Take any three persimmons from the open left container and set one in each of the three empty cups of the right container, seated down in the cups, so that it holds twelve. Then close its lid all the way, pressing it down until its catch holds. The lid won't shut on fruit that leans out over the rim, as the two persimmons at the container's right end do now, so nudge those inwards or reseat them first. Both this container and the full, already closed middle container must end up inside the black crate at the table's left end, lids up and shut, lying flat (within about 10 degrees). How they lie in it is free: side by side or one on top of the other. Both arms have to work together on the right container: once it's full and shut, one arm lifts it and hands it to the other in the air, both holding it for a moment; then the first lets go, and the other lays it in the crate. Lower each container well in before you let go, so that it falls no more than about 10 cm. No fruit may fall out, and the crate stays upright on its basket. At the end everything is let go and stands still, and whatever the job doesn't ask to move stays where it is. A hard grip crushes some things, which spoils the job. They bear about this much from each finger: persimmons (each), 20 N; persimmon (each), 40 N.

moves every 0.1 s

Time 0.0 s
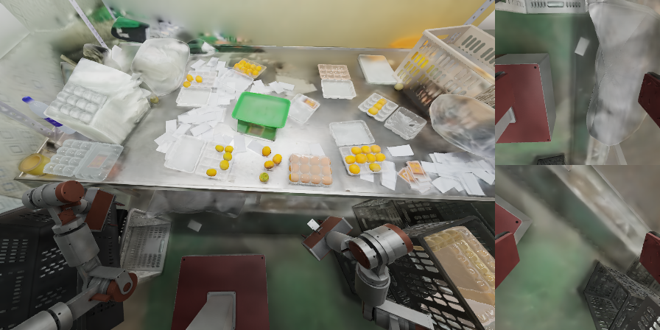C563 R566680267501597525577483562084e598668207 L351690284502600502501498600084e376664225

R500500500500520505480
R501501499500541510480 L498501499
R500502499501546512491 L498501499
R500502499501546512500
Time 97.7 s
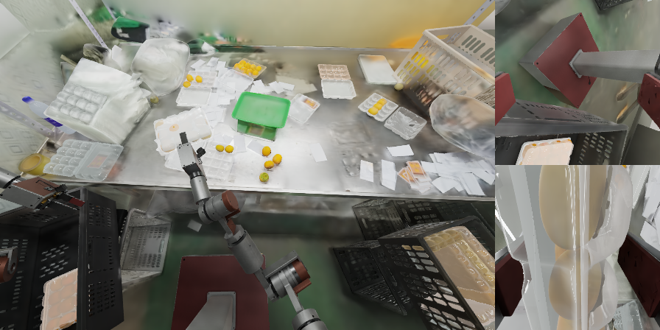C563 R438627345462499592500600501053e521663223 L341656289569568474553429454084e300629232

L608488575506474480500e565542521
L607475573502472476500e571541517
L598465568497472473500e575536512
L585458561494473470500e576531507
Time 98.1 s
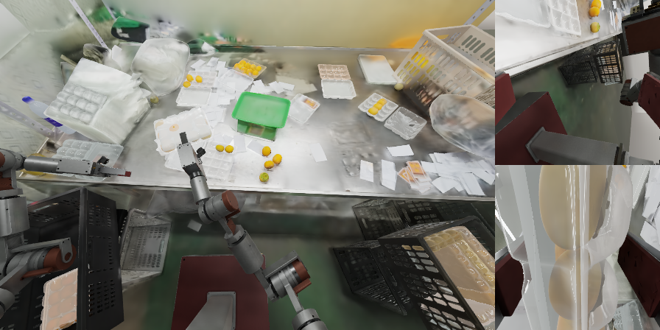C563 R438627345462499592500600501053e521663223 L383644320592538509539412474084e329644239

L568457553491475470500e574526501
L550462544489478472500e567519497
L535469534489483475500e556513495
L522479523491488481500e542508495
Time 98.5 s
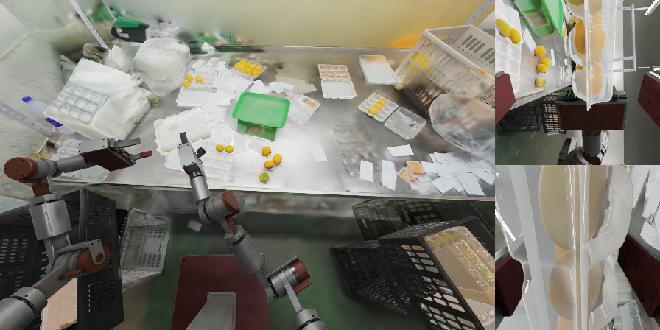C563 R438627345462499592500600501053e521663223 L402629338594505534506400496084e354652239

L512488513495493489500e526504496
L505496505498497496500e510501498
hold
hold
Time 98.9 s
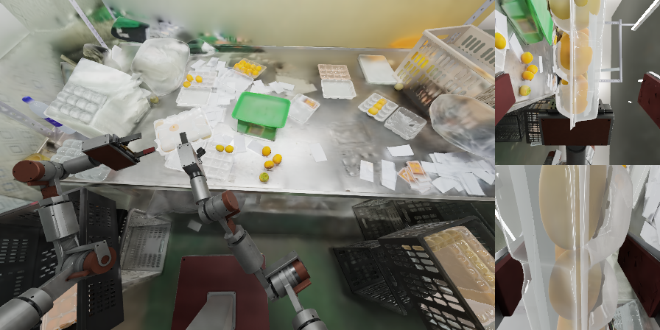C563 R438627345462499592500600501053e521663223 L404627340592500539500400499084e361652239

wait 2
L520500511e511495504
L559499528499498500500e532486510
L568498529500497500500e537485509
L537498513e520492504
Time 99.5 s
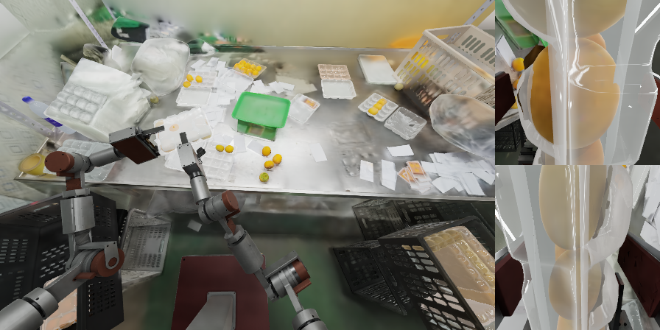C563 R438627345462499592500600501053e521663223 L423627349591500541499400500084e370649241

L507499503
hold
hold
hold
L500500500500500500460
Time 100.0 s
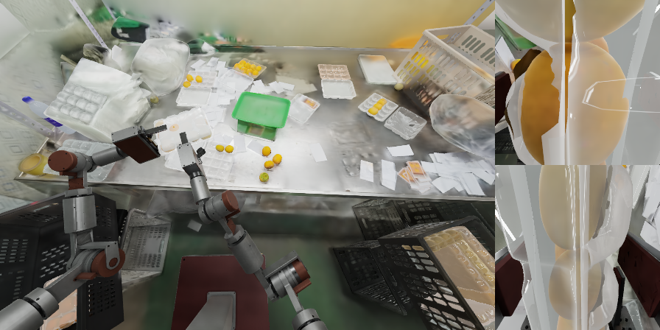C563 R438627345462499592500600501053e521663223 L424627350591500541499400500075e371648241

L500500500500500500460
L500500500500500500460
L500500500500500500460
L500500500500500500460
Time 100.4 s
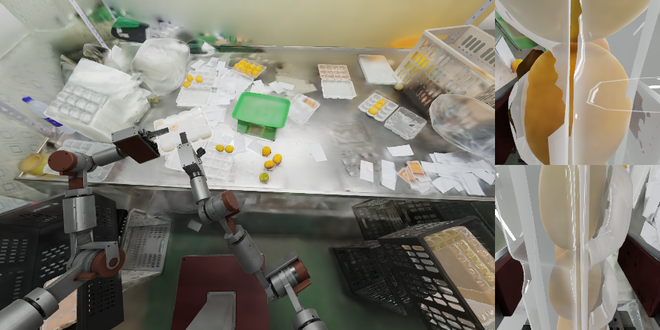C563 R438627345462499592500600501053e521663223 L424627350591500541499400500053e371648241

L500500500500500500460
hold
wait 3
R500500500500500500532
R500500500500500500532
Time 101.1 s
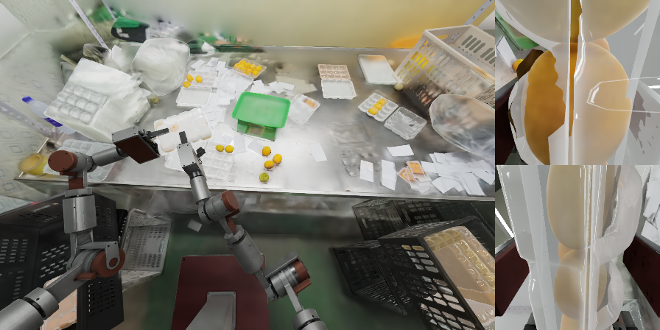C563 R438627345461499592500600501072e521663223 L424628350591500541500400501053e371648241

R500500500500500500523
hold
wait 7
R502500495e503504497
R509500480e507513487
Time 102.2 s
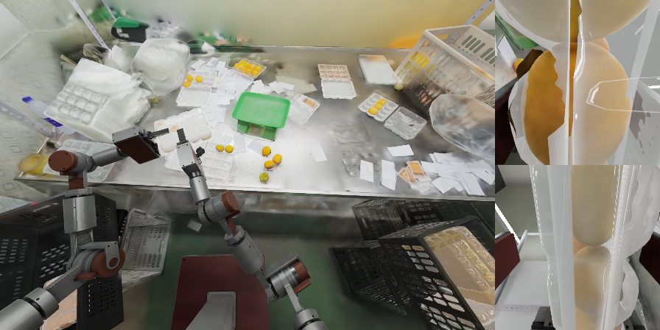C563 R439625343461498592499600502084e521664221 L424628350591501541500400501053e371648241

R515502464e512521475
R519504455e514525469
R517504456e513522469
R512503469e509514479
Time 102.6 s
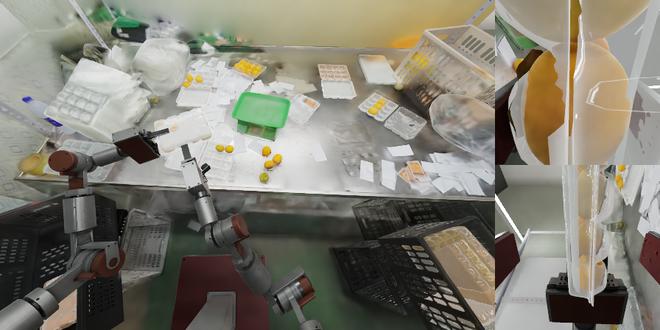C563 R446625326461498592499600502084e526672211 L424628350591501541500400501053e371648241

R505502487e504506491
R501501498
hold
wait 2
L492503498499501501490e492500501
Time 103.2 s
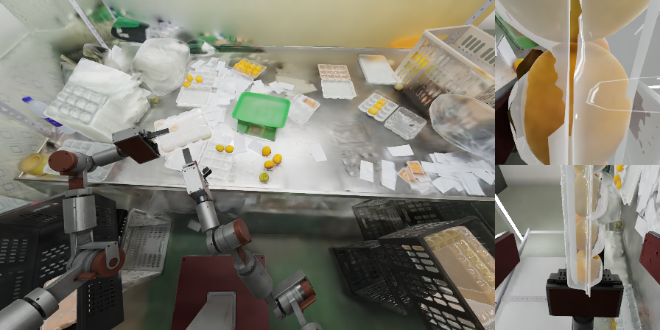C563 R447626324461498592499600501084e527674209 L424628349591501541501400501053e368648241

L468512492498504502490e472501503
L436520483497507503490e447500504
L408519472496510503490e426497501
L388510461497511502490e413490497
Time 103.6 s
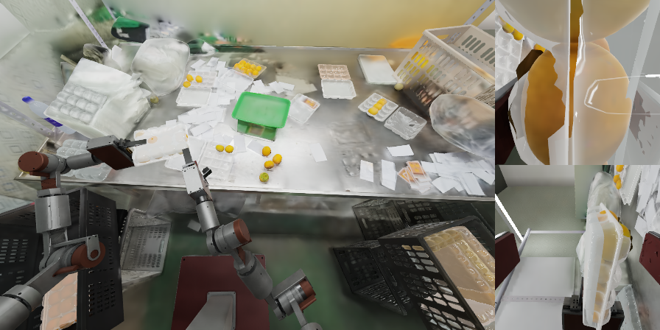C563 R447626324461498592499600501084e527674209 L395635339596506529504400505053e346647241

L378497452499510501490e409484489
L380485446501508500490e413480483
L393477445502507500490e424477480
L417477452503505500490e442478481
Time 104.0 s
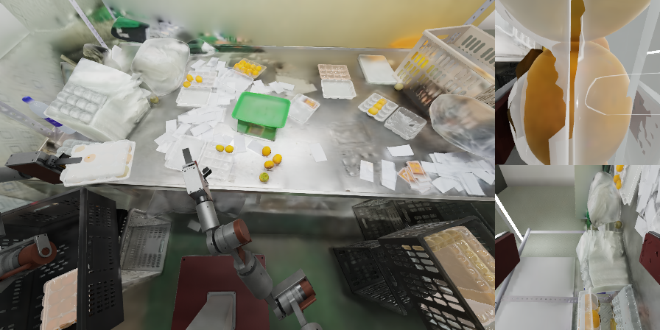C563 R447626324461498592499600501084e527674209 L348629317598506517505400503053e314640235

L449483470503503500490e466485487
L479493488e486493495
L496499498
hold
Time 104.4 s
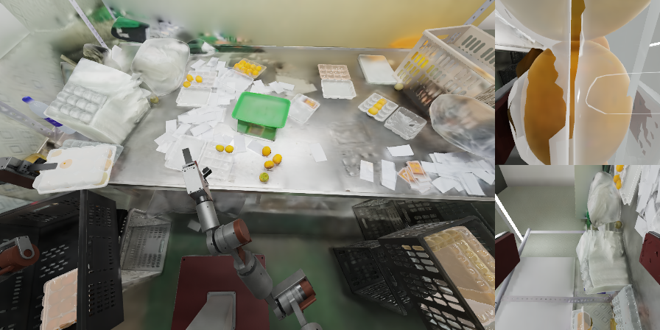C563 R447626324461498592499600501084e527674209 L339626311599505515505400501053e306636232

hold
hold
L496502495501501502490e495500497
L484508481505504509490e481495489
L468515461508508517490e464488478
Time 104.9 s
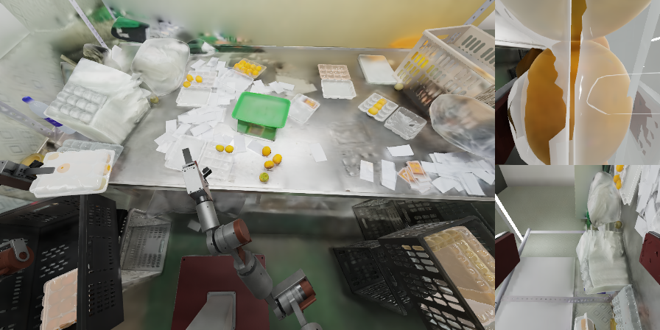C563 R447626324461498592499600501084e527674209 L335628306598514512514401495053e300634229

L453520442510513522490e450479468
L443522427509518525490e443469459
L437520414506522526490e443460454
L435513405502525524490e447453451
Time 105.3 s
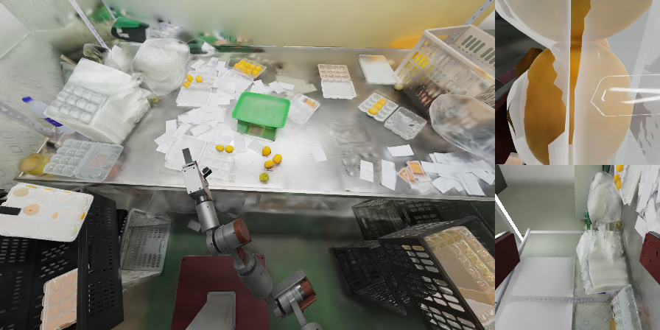C563 R447626324461498592499600501084e527674209 L312636273587547487543414474053e279620212

L437504402497526519490e455448452
L442494407493525514490e465447456
L452487419492521509490e475452463
L465485437492515505490e484462471
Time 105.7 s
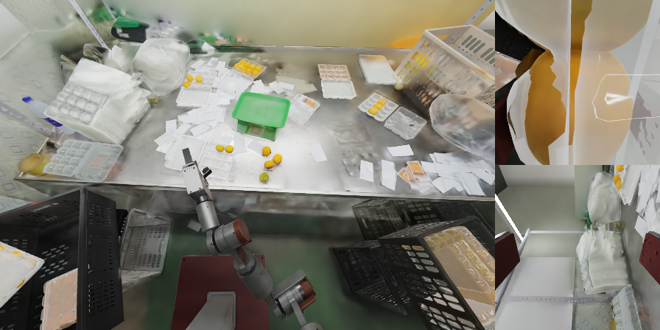C563 R447626324461498592499600501084e527674209 L291633237568559456546419464053e266601196

L480489462494508503490e491477483
L492495486497502501490e497491493
L498499497
hold
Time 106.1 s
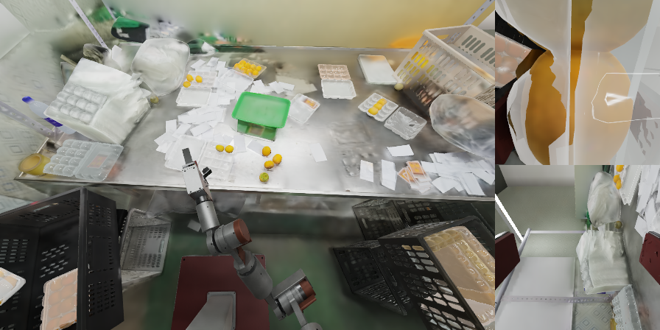C563 R447626324461498592499600501084e527674209 L288632230565558451546418465053e264596192

hold
hold
L501509499500502501490e501505502
L503534496498508501490e504519507
L506564489496514500490e509537511
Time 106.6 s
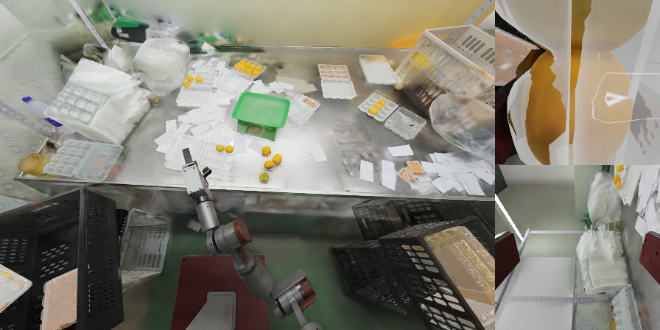C563 R447626324461498592499600501084e527674209 L288641229561558445544418462053e265602193

L510586479494519499490e513554510
L512596468493522498490e518563505
L514595460493523496490e520564498
L514584457494521495490e521558491
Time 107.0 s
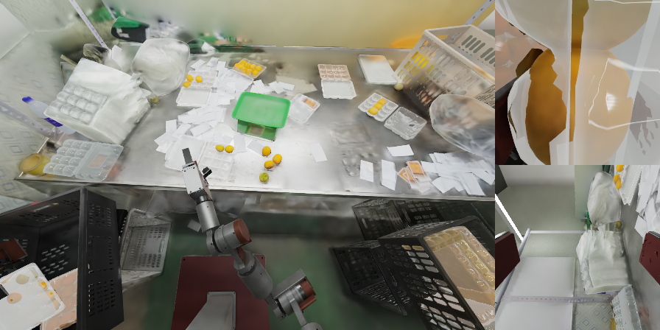C563 R447626324461498592499600501084e527674209 L294680216542550424527414457053e272625195

L513564461496516495490e518547487
L509539473497510496490e512529489
L503514489498504499490e505511496
L501502498
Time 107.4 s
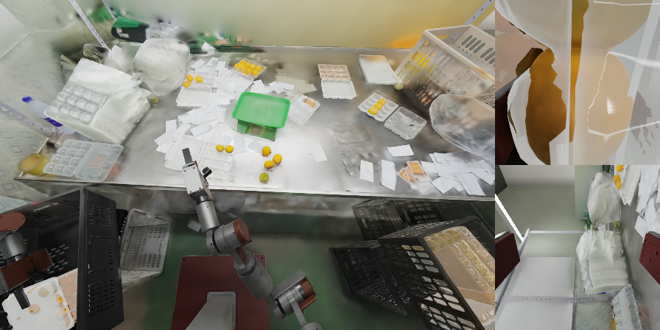C563 R447626324461498592499600501084e527674209 L297694206534546418517411458053e277637192

hold
hold
hold
L499500499500500500532
L499500499500500500532
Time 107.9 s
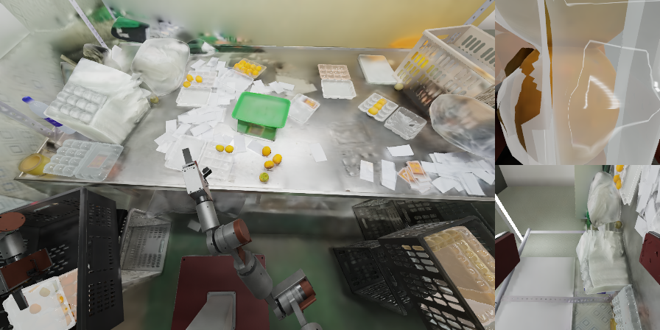C563 R447626324461498592499600501084e527674209 L297694206534546418517411458072e277637192

L500500500500500500523
hold
hold
hold
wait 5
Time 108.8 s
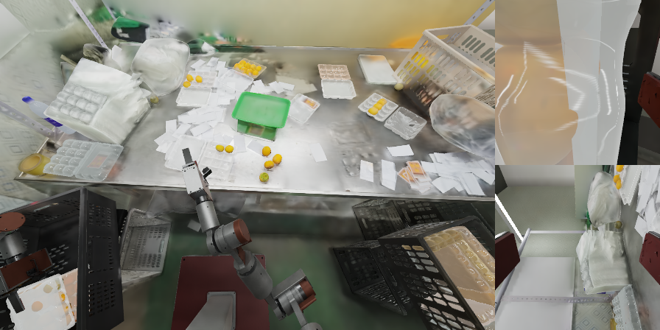C563 R447626324461498592499600501084e527674209 L297694206534546418517411458084e277637192

L495511514507499503500e501499503
L484529543520499508500e502498509
L480529551523500509500e502497511
L489513528512501505500e501498506
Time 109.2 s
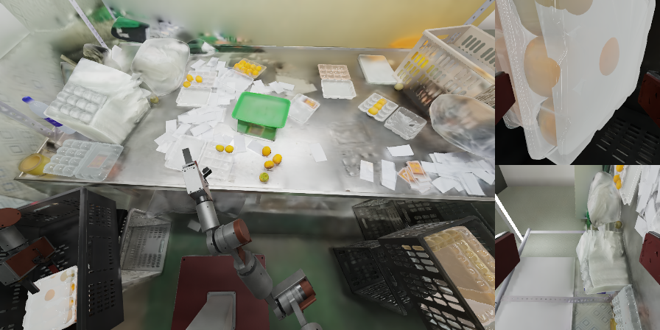C563 R447626324461498592499600501084e527674209 L291702220529566431525425439084e277636194

L498503506
hold
hold
hold
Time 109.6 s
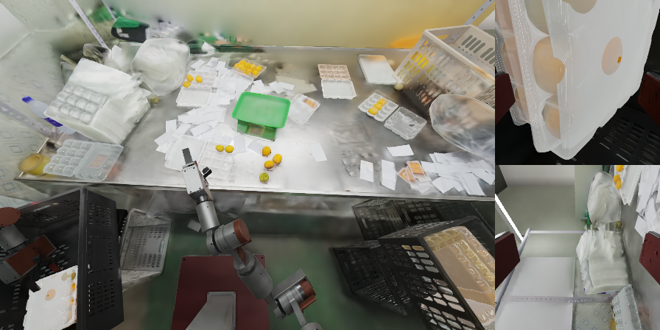C563 R447626324461498592499600501084e527674209 L291703221529567432526426438084e277635195

hold
L502496506500498500500e501499504
L508484521501494501500e503495513
L516468540502489501500e505490524
L523452554502486501500e507484534
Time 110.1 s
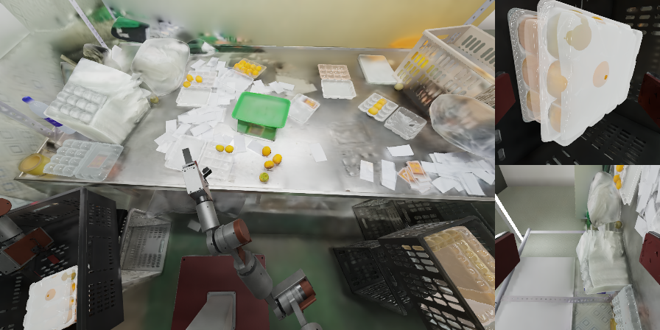C563 R447626324461498592499600501084e527674209 L295693233535568436534427441084e278632202

L526438560502485501500e508477540
L527429559502486500500e509472540
L525425553502487499500e509469538
L521430543502489499500e508469531
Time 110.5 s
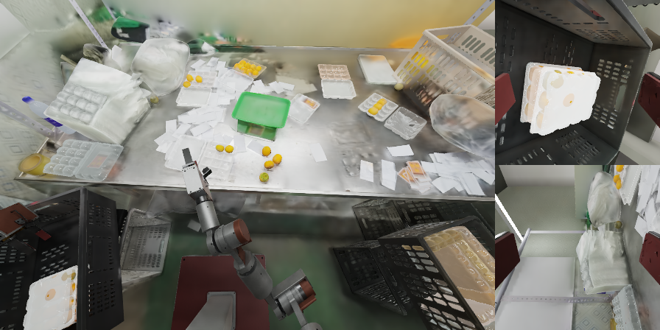C563 R447626324461498592499600501084e527674209 L305664256547569446547428448084e282622217

L516442530502493499500e506473524
L509464517501496499500e504483514
L503485507e502493506
L501497501
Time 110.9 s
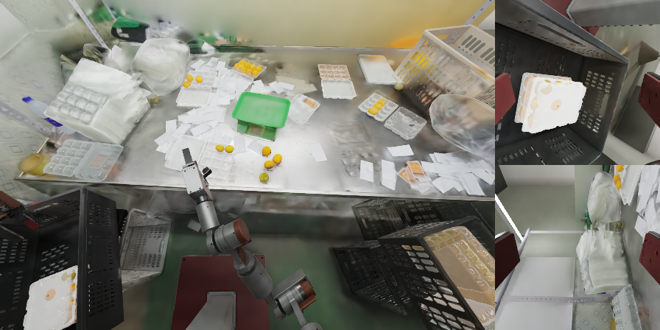C563 R447626324461498592499600501084e527674209 L308651262551570449549428450084e283615223

hold
hold
hold
hold
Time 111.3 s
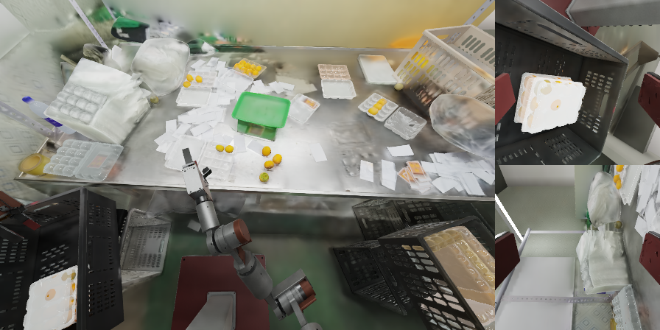C563 R447626324461498592499600501084e527674209 L308651262551570449549428450084e283615223

hold
hold
hold
hold
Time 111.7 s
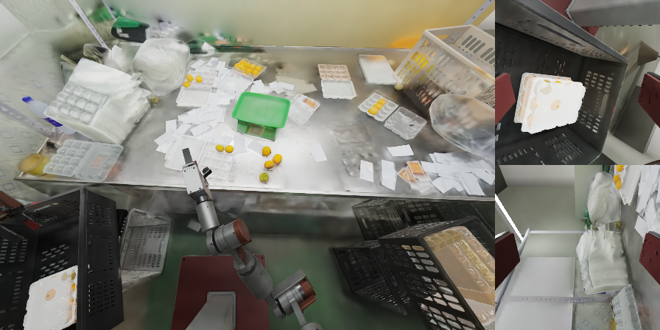C563 R447626324461498592499600501084e527674209 L308651262551570449549428450084e283615223

hold
hold
hold
hold
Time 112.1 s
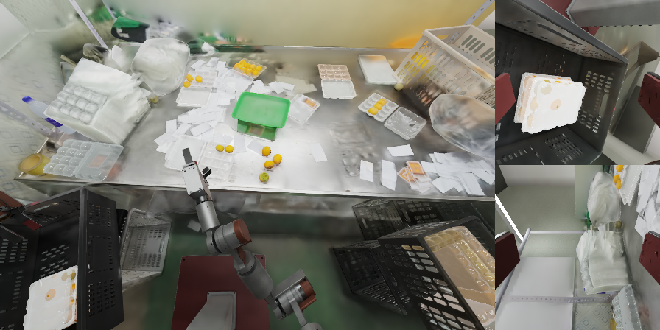C563 R447626324461498592499600501084e527674209 L308651262551570449549428450084e283615223

done
